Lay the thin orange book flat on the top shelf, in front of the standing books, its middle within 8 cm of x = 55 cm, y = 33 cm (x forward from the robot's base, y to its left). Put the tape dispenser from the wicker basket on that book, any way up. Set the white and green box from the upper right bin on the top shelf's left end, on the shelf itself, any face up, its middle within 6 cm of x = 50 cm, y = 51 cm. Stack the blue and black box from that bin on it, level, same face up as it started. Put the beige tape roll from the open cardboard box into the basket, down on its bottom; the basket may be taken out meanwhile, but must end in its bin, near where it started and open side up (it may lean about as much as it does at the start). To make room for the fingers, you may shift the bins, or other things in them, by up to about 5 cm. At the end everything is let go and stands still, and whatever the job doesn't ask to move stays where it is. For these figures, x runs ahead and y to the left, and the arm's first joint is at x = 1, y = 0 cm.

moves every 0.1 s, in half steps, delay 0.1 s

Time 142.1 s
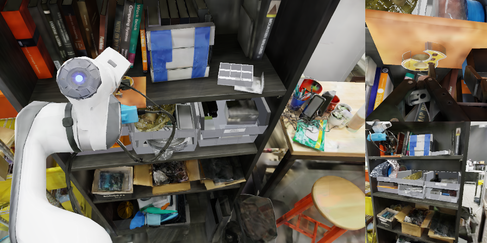C551 R447626385484571569402497481044e475619228

R557532454495488503500
R556536456495488503500
R557542457493488505500
R565548457492488506500e537506461
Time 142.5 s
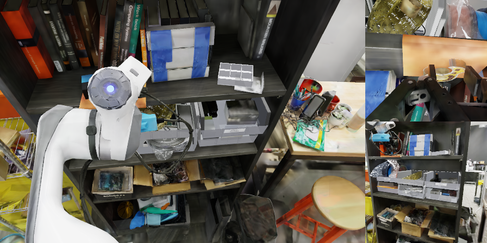C551 R458630380483572567402495480044e478620223

R549540463493488505500e535504470
R549544469495486506500
R550548474495486506500
R558554477493486507500
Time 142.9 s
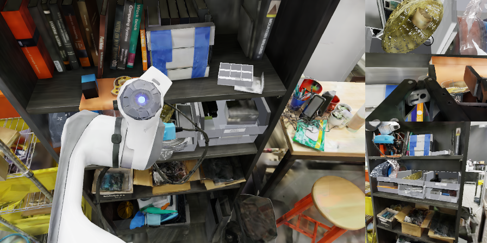C551 R468634377482573566402493480044e481621219

R543546482495486506500
R543548490495486506500
R544550496495486506500
R552556501495486506500
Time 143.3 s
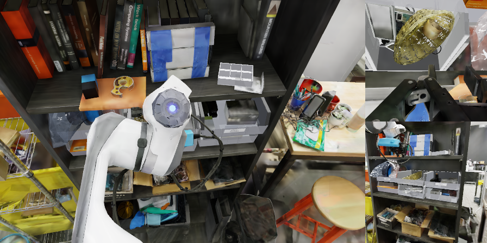C551 R479640376479574564403491479044e483621218

R538546502496486507500
R539548513496486507500
R541550520498486509500
R548556527498486509500
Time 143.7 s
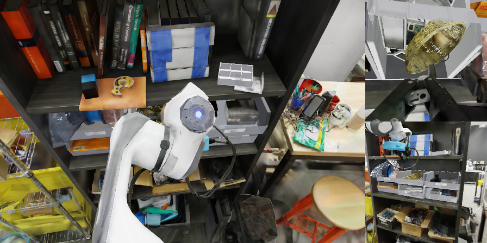C551 R490647375477575562403488478044e486620219

R538548526499486507500
R540550530499488507500
R542550534500488506500
R550554537500488506500
